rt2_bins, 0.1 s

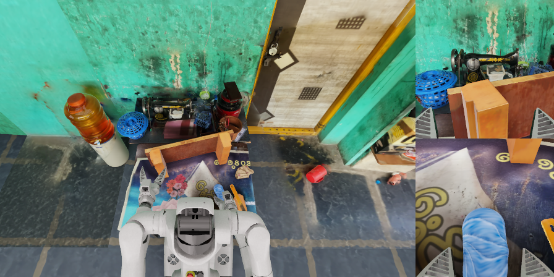R 272 -152 28, 62 16 -77, 25 -97 0, 83. L 350 257 287, 95 -1 -32, -2 -100 -2, 118. Camera -163 -19 1507, 51 -3 -86, -1 -100 3

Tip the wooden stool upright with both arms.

0 128 127 140 129 123 128 74 128 128 128 128 128 128 3
